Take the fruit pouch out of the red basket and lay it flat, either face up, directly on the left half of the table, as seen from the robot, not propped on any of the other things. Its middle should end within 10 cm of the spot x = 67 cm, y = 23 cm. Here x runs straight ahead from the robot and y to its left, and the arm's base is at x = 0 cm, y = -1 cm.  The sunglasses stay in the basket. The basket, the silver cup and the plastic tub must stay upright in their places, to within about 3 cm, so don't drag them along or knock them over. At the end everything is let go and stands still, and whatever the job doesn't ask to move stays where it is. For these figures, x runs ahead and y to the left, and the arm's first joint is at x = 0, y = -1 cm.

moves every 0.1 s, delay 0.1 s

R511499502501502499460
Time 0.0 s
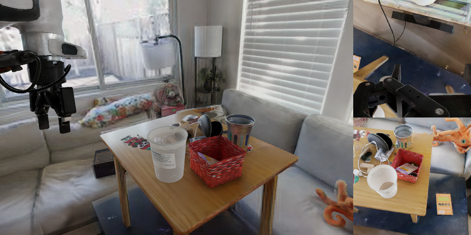C522 R425558366500597477414512550088e368502279

R521498505501504498460
R536496508502507497460
R547495510502509496460
R549494511502510496460
R551494512502510496470
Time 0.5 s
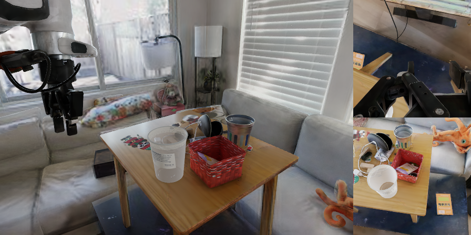C522 R433558367501598479417513555048e369500282

R551494513502511496480
R553493513502511496490
R542494510501509497500
R543495510501509496500
R545495511501509496500
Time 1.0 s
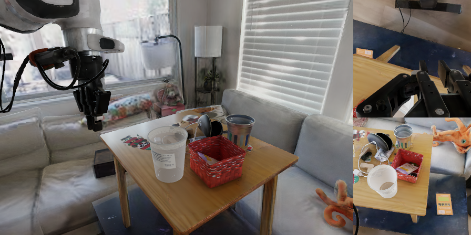C522 R449557371502598481424514564023e374496290

R550495512501510495500
R541495509501508496500
R543497510501509496500
R546497510502510496500
R551497511502510495500
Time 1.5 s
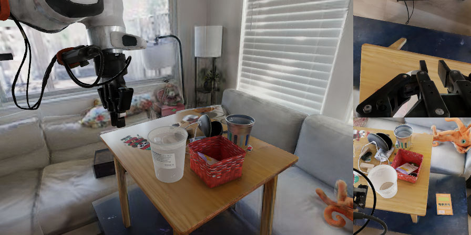C522 R463556374504598483431515571023e380493297

R542497508501508496500
R544498509501509496500
R546498510501509496500
R551499511502510495500
R542499509501508496500
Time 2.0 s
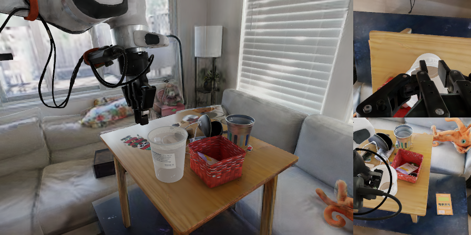C522 R476556377506599485438516577023e387492303

R544500509501509496500
R546501510501510496500
R552501511502510495500
R543501509501508496500
R544503509501509496500
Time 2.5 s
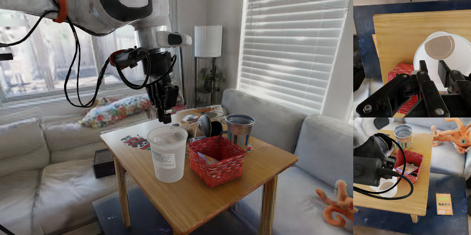C522 R491557380509599486447516583023e395491310

R546504510501509495500
R551505510502510495500
R542504508501508496500
R544506508501509496500
R546508509501509495500
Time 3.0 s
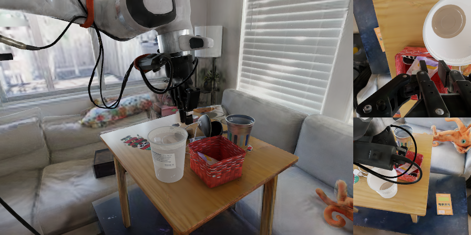C522 R507560384511599488456516589023e405492317

R550510510502510495500
R541509508501508496500
R540512507501508496500
R537513507501508496500
R535513507501508496500
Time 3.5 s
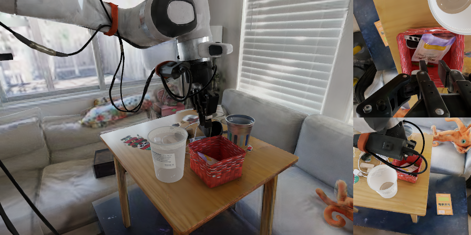C522 R520564387514598489465516593023e414494322

R532512505501507496500
R527509504501506496500
R522508503500504497500
R518507502500503498500
R515506501500502498500
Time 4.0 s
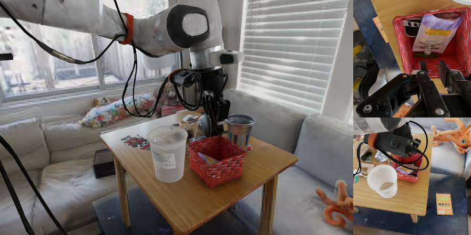C522 R528569389515598489471515595023e420496326

R514506500
R513506500
R513506500
R513506500
R511504500
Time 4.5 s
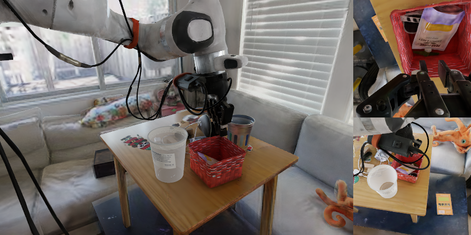C522 R531572389516598489472515595023e422497327

R510502499
R508500499
R507499498
R507498498
R507498498
R506499499
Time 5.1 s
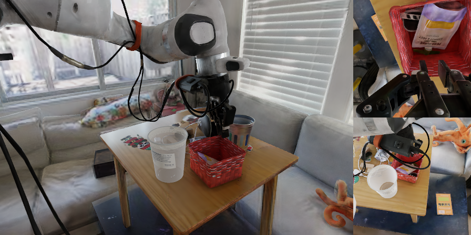C522 R532573389516598489472515595023e423498328

R504500499
hold
hold
hold
hold
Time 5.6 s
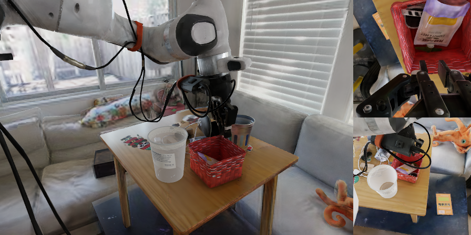C522 R534573389517598489473515595023e424498328

hold
R502509500
R506518499
R508531499499501500500
R509540498
R506544499
R504543499
R501539499
